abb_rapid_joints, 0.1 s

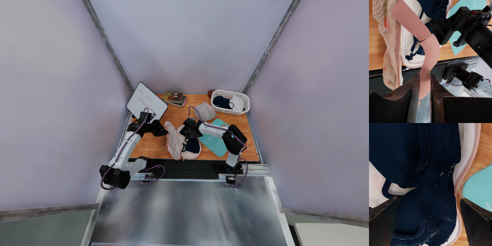R joints 50 103 68 -37 12 37, 245 -40 53, 35 9 -93, 20 -98 -1, 80. L joints -13 58 55 -53 26 -46, 203 156 212, 39 -55 -74, 27 -70 66, 10. Camera -172 14 967, 51 2 -86, 2 -100 -1
T_ROB_R: MoveAbsJ [49.9,103.1,67.8,-37.5,11.8,36.6], vmax, fine, tool0;
T_ROB_R: g_MoveTo 79.6;
T_ROB_L: MoveAbsJ [-13.2,58.1,55.4,-52.6,26.1,-45.8], vmax, fine, tool0;
T_ROB_L: g_MoveTo 9.9;

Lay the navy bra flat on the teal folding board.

T_ROB_R: MoveAbsJ [50.1,104.4,64.8,-35.1,11.4,35.9], vmax, fine, tool0;
T_ROB_R: g_MoveTo 79.3;
T_ROB_L: g_MoveTo 7.3;
